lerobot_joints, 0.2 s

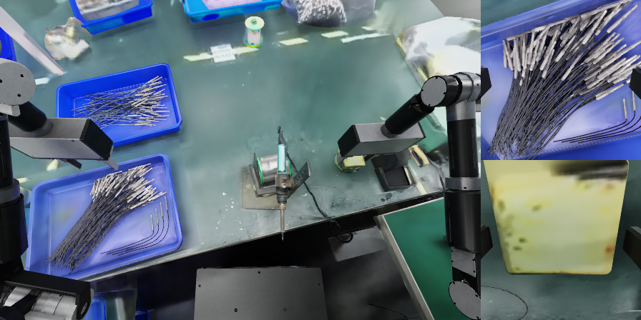R joints 127 -94 -93 -76 -1 113 0, 505 -249 46, 1 1 -100, 7 -100 -1, 74. L joints -110 -87 103 -111 -10 132 -16, 457 420 137, -4 1 -100, -3 -100 -1, 82. Camera 257 79 638, 39 -1 -92, -1 -100 0
{"right_j1.pos": 127.3, "right_j2.pos": -93.8, "right_j3.pos": -93.1, "right_j4.pos": -76.3, "right_j5.pos": -1.0, "right_j6.pos": 113.1, "right_j7.pos": 0.0, "right_grip.pos": 90, "left_j1.pos": -110.3, "left_j2.pos": -86.7, "left_j3.pos": 103.0, "left_j4.pos": -111.0, "left_j5.pos": -10.2, "left_j6.pos": 132.1, "left_j7.pos": -16.1, "left_grip.pos": 100}

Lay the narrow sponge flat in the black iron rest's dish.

{"right_j1.pos": 127.3, "right_j2.pos": -93.8, "right_j3.pos": -93.1, "right_j4.pos": -76.3, "right_j5.pos": -1.0, "right_j6.pos": 113.1, "right_j7.pos": 0.0, "right_grip.pos": 91, "left_j1.pos": -110.3, "left_j2.pos": -86.7, "left_j3.pos": 103.0, "left_j4.pos": -111.0, "left_j5.pos": -10.2, "left_j6.pos": 132.1, "left_j7.pos": -16.1, "left_grip.pos": 100}
